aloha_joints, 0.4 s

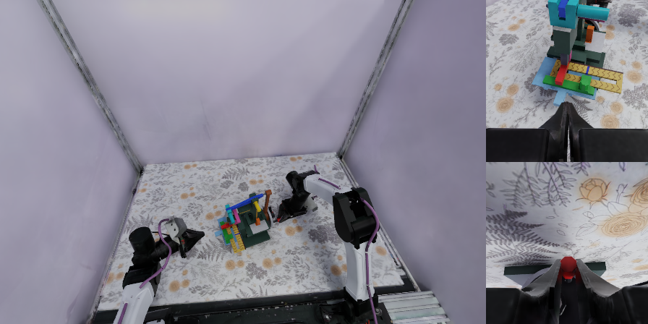R joints 13 122 90 -61 -15 88, 360 -142 31, -10 24 -97, -97 -26 3, 15. L joints 5 50 23 10 64 15, 251 182 178, 51 -85 -13, -86 -51 1, 0. Camera -95 53 879, 70 -5 -72, -9 -100 -2
[0.086, 0.881, 0.398, 0.179, 1.110, 0.264, 0.00, 0.223, 2.125, 1.565, -1.058, -0.253, 1.539, 0.17]

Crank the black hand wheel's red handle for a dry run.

[0.086, 0.881, 0.398, 0.179, 1.110, 0.264, 0.00, 0.215, 1.987, 1.500, -1.095, -0.263, 1.531, 0.11]
